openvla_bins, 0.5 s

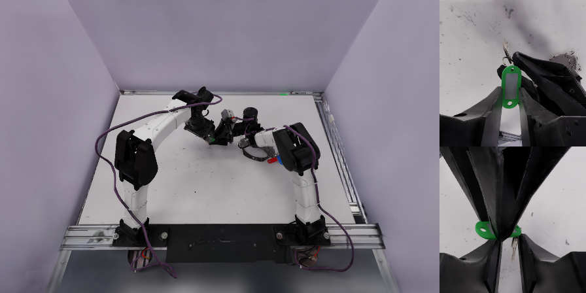R -37 -30 892, -97 20 -9, -22 -83 52, 16. L -44 -37 862, 10 36 93, 54 -80 25, 20. Camera 854, 0 -52 -86

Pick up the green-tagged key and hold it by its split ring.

128 125 128 128 128 128 45 128 128 128 128 128 128 0
